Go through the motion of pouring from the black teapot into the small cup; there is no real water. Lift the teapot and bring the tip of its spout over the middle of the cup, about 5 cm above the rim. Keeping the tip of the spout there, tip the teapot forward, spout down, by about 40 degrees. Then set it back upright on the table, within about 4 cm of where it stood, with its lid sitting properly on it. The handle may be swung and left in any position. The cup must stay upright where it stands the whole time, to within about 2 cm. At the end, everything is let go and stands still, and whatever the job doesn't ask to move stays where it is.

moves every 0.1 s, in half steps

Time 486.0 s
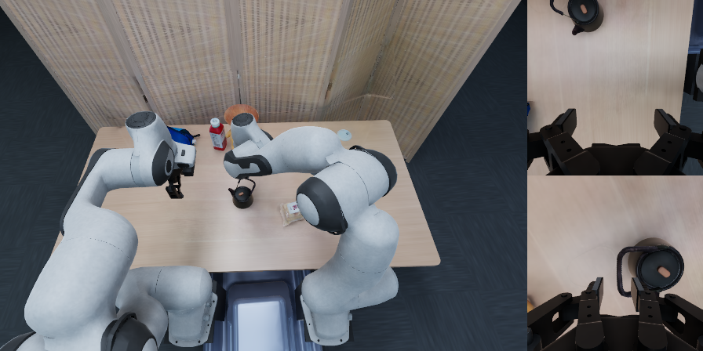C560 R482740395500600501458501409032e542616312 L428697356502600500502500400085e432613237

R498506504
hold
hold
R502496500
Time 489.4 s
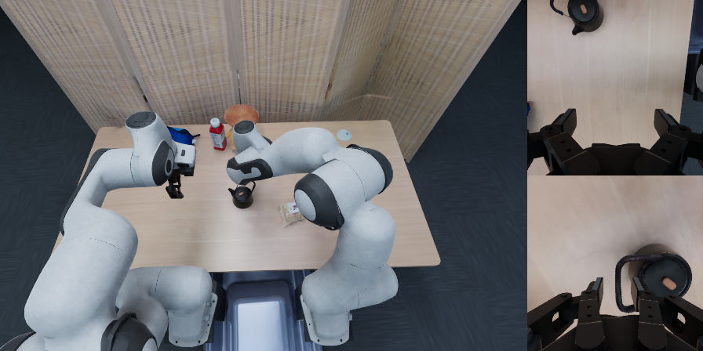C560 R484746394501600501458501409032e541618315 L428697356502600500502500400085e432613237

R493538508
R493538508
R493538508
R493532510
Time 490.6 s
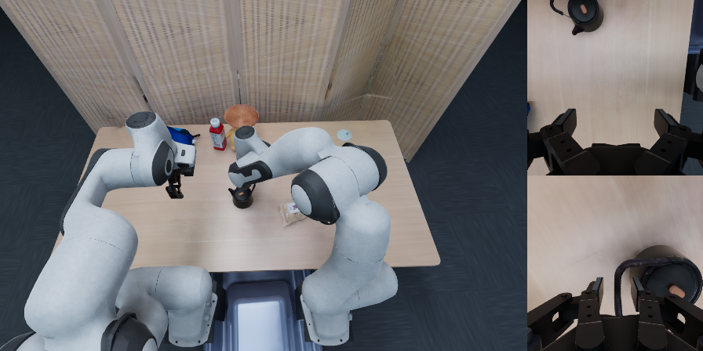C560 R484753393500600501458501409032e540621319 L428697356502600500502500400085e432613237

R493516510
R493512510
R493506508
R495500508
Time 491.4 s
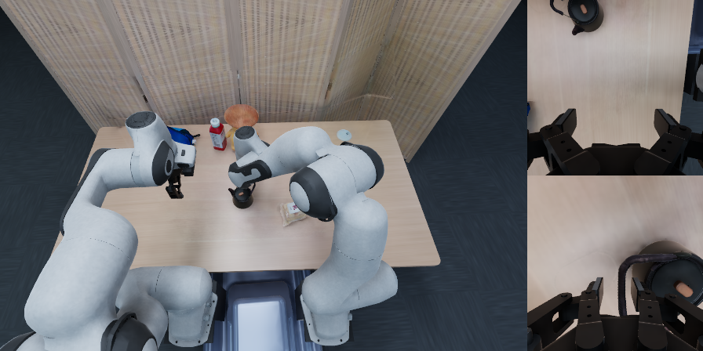C560 R483755395499600501458501409032e540622321 L428697356502600500502500400085e432613237

R502498496
R502498496
R502498496
R502498496
R502498496
R502498496
R504498496
R504498496
R502498498
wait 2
R500498496500500500468
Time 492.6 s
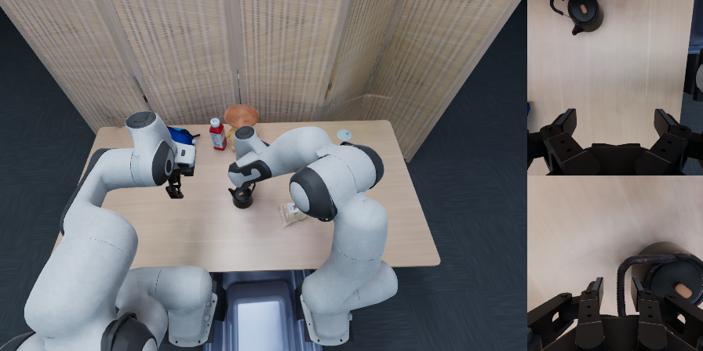C560 R483755395500600501458501409032e540622321 L428697356502600500502500400085e432613237

R498498494500500500468
R498498494500500500470
R498498494500500500486
R498498494500500500493
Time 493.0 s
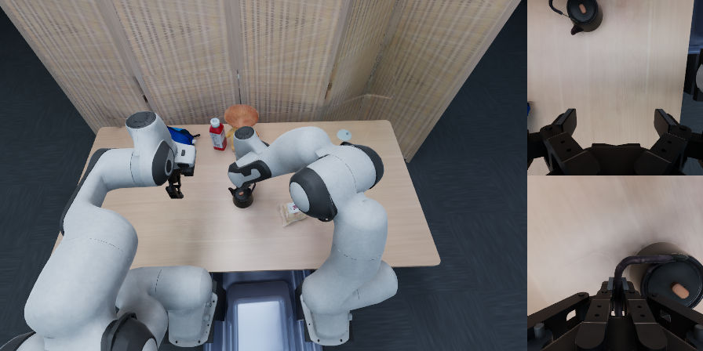C560 R483755394500600501458501409007e540622321 L428697356502600500502500400085e432613237

R498498494500500500493
R498494494504500498493
R499488492510500497493
R497478490521500491493
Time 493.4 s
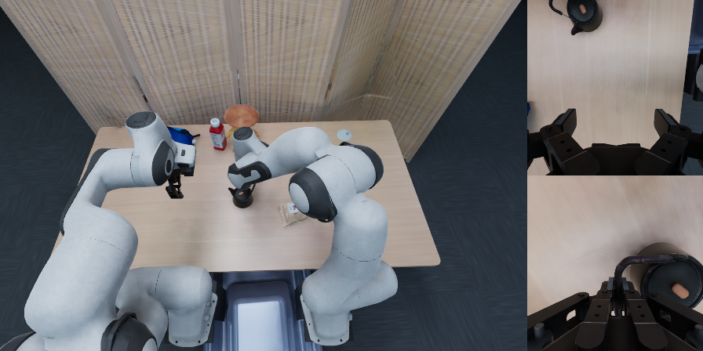C560 R482755394502600503458503409007e539621320 L428697356502600500502500400085e432613237

R497470488531500488493
R497460486537498485493
R495454482541498485493
R499438482537500489493
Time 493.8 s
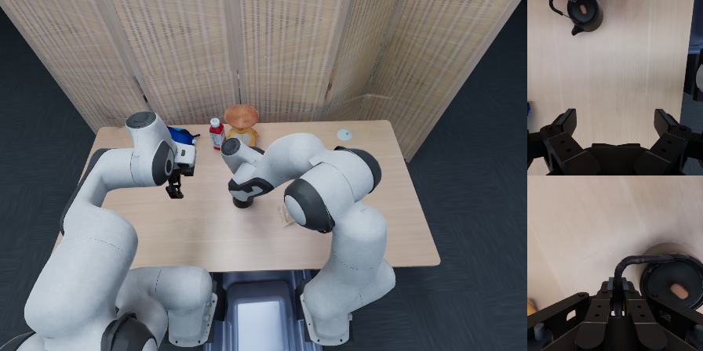C560 R481751393512597520460524412007e536618313 L428697356502600500502500400085e432613237

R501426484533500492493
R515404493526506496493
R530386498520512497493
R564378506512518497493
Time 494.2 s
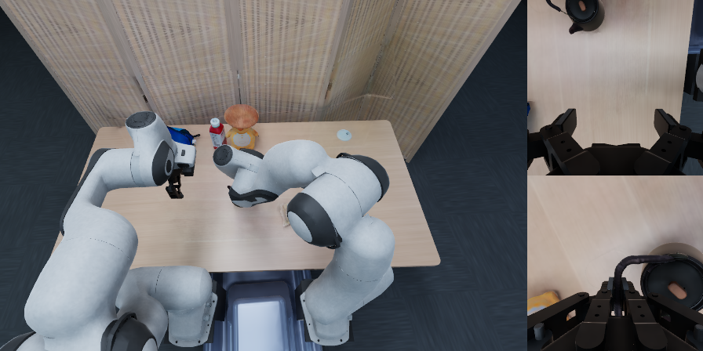C560 R481743391516594531458535416007e536614306 L428697356502600500502500400085e432613237

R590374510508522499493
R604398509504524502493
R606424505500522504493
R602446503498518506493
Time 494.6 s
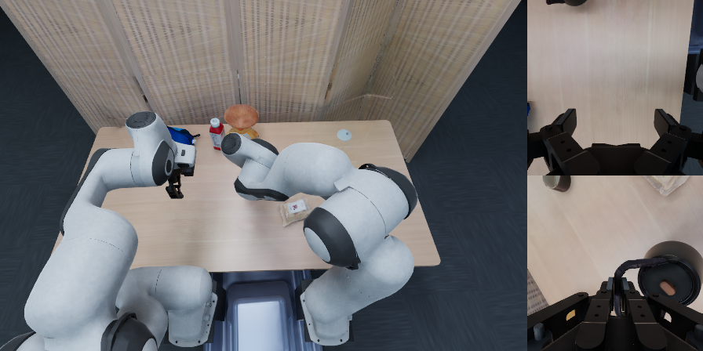C560 R496726394523591533448541425004e544609294 L428697356502600500502500400085e432613237

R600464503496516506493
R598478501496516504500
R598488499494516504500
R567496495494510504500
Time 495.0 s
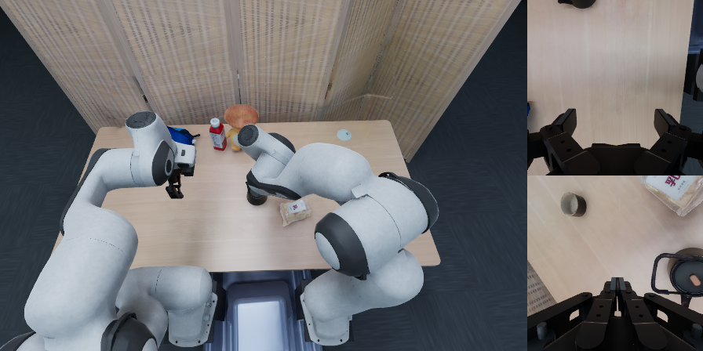C560 R511721397526591532441541430001e548607290 L428697356502600500502500400085e432613237

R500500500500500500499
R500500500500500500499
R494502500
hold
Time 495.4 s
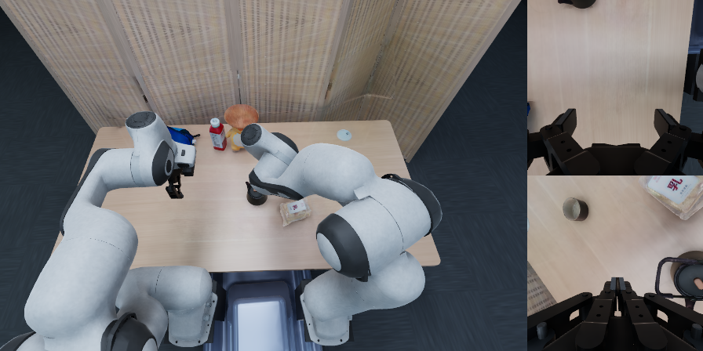C560 R512721397526591532441541431001e549607289 L428697356502600500502500400085e432613237

R504502502
R504502502
R498508502496500502530
R492514501494502506530
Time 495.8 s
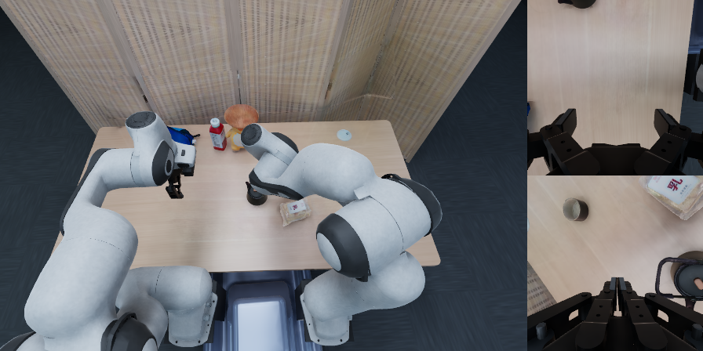C560 R512721397526591532441541431009e549607289 L428697356502600500502500400085e432613237

R478530498485504513529
R466546496479504519515
R458570497470504526500
R454588503466504532500
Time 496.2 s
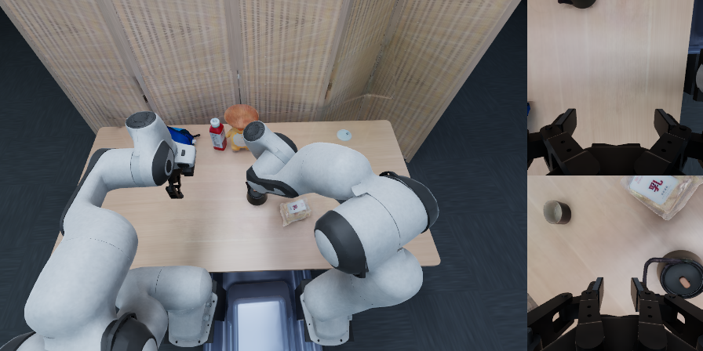C560 R510726393520595522435530430031e548608292 L428697356502600500502500400085e432613237

R459600511463506536500
R467606520463506538500
R474602524472504532500
R478594527480502525500
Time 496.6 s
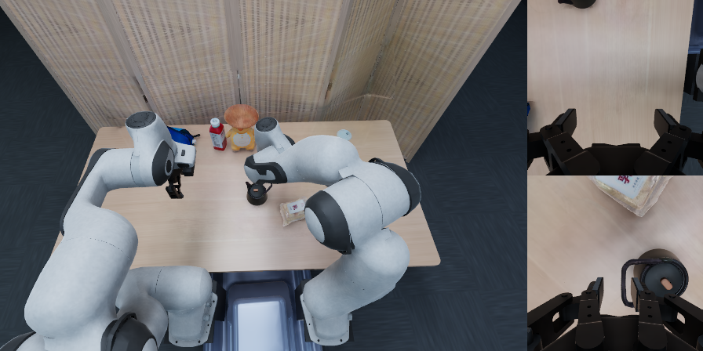C560 R508739393506600504430507429031e545611302 L428697356502600500502500400085e432613237

R478568525489502517500
R477552518495500512500
R477542516499500510500
R477538516499498510500
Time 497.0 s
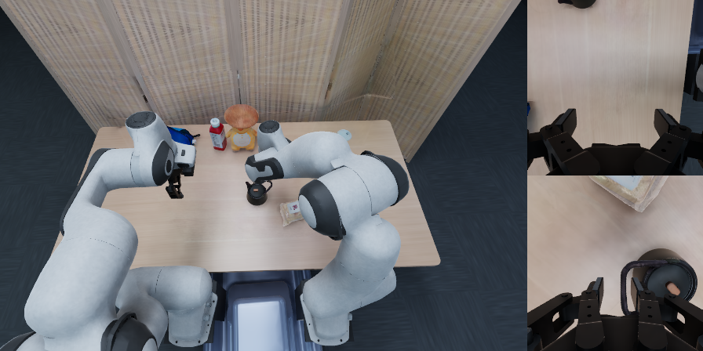C560 R507747393504600501429503430031e543614308 L428697356502600500502500400085e432613237

R481538515499500508500
R483532515499500508500
R483530515499500508500
R485530517501500508500
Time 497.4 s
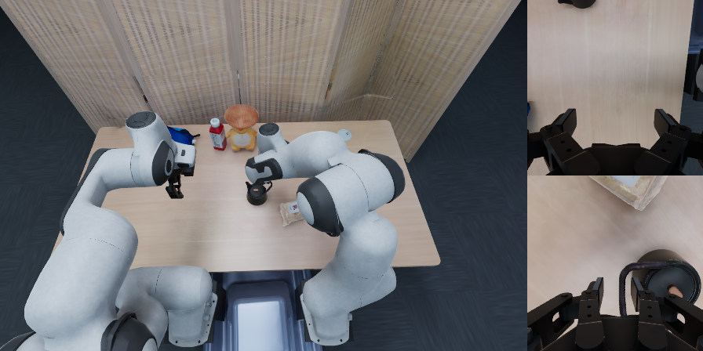C560 R507750393504600500429503429031e543615310 L428697356502600500502500400085e432613237

R485530517501500508500
R485526517501500508500
R487528515499500508500
R487528515499500508500
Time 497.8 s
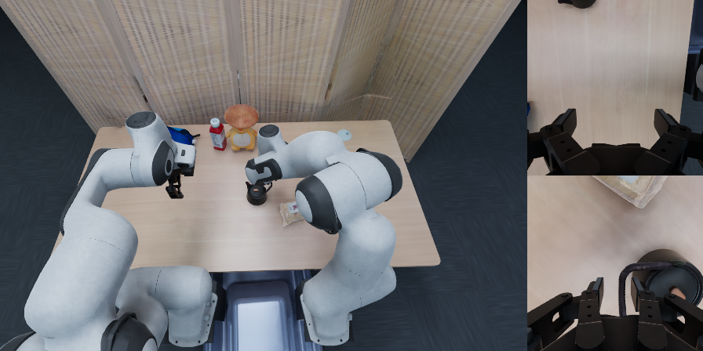C560 R506752393503600500429502429031e542616312 L428697356502600500502500400085e432613237

R487526517501500508500
R487522517501500508500
R487518517501500508500
R489516515502500506500
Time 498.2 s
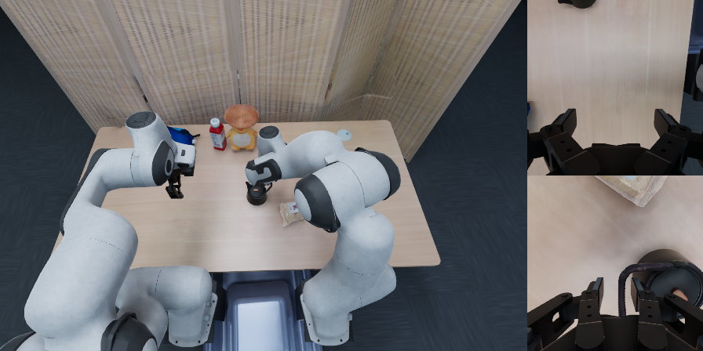C560 R506754393503600500429502429031e542616313 L428697356502600500502500400085e432613237

R489514515502500506500
R489514515502500506500
R489512513500500506500
R493510512
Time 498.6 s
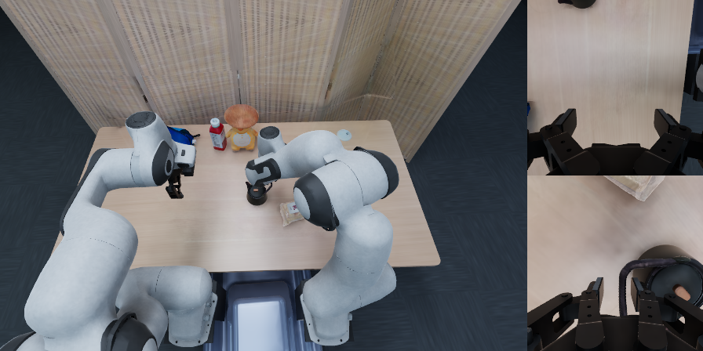C560 R505755394501600501429502430031e542617313 L428697356502600500502500400085e432613237

R495506508
R496502504
hold
R498496496
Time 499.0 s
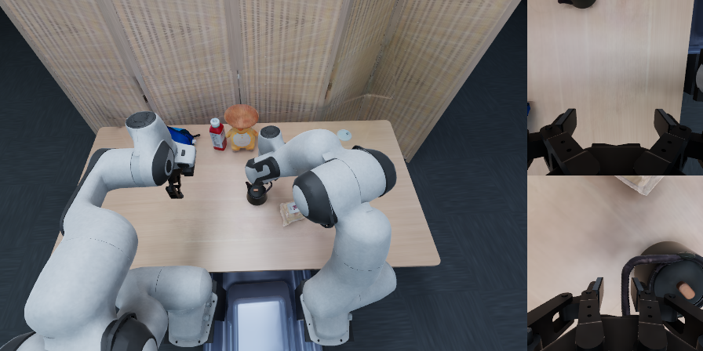C560 R505756396500600500429500429031e541618315 L428697356502600500502500400085e432613237

R500496496
R502496496
R502496496
R502496496
R502496496
R502496496
R502496496
R502496496
R502496496
R502496496
R502496496
R502496496
R502498496
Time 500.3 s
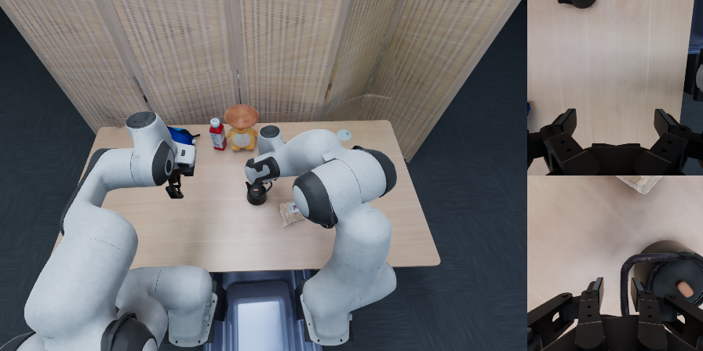C560 R504756396500600501429500429031e541618315 L428697356502600500502500400085e432613237

R502500496
R502500494
R502500496
hold
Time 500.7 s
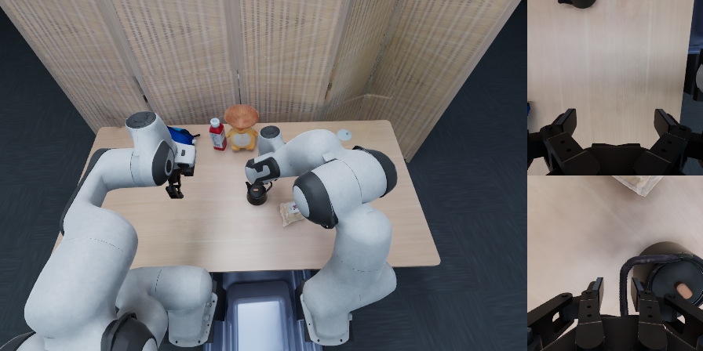C560 R505756395500600501429500429031e542618315 L428697356502600500502500400085e432613237

hold
hold
hold
R498500496500500500469
R494500494500500500469
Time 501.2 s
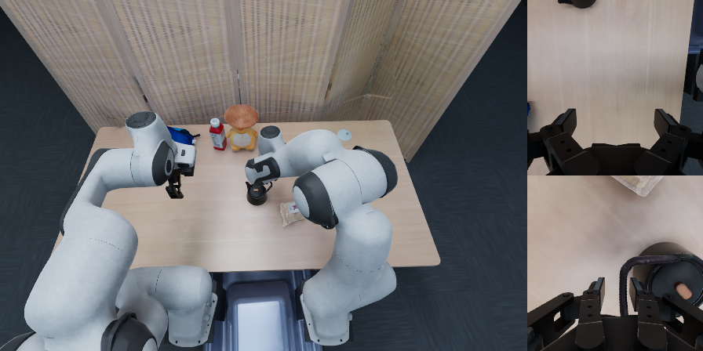C560 R505755395500600501429500429021e542618315 L428697356502600500502500400085e432613237

R494500494500500500471
R494500496500500500487
R496500498500500500493
R496500498500500500493
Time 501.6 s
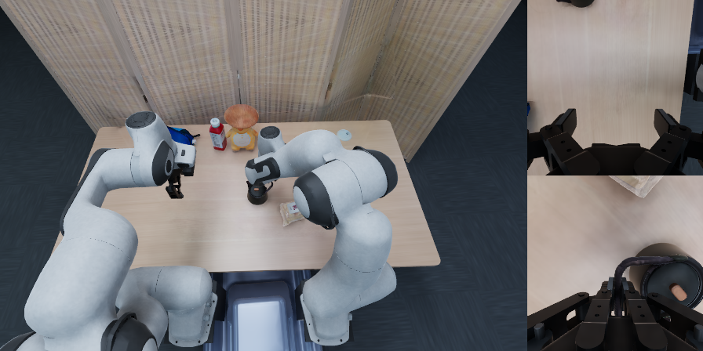C560 R505755395500600500429500429007e542617314 L428697356502600500502500400085e432613237

R496500498500500500493
R496500498
R494496496504500496493
R494492496509500493493
R492480493517500483493
R494470496526500476493
R492460495532500468493
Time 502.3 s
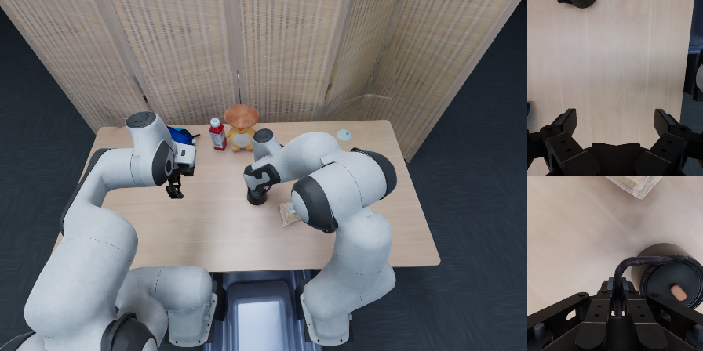C560 R504754393508599506430510429007e540616311 L428697356502600500502500400085e432613237

R492452493536500466493
R494436496534500470493
R498420498530502474493
R516396507523506480493
